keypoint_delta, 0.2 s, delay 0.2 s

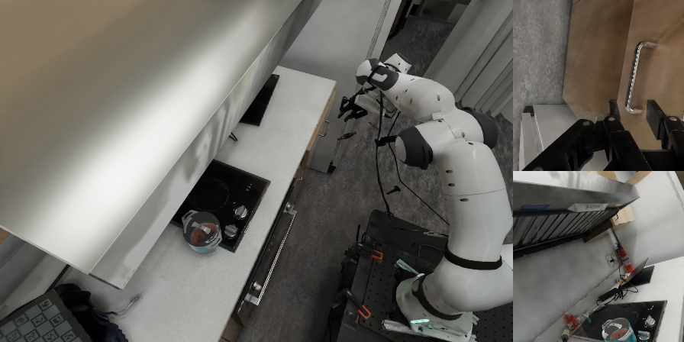R 405 902 921, -41 91 4, -88 -41 23, 33. Camera 1065, 0 83 56, 100 0 0

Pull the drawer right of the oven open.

R493515505489497507501498515
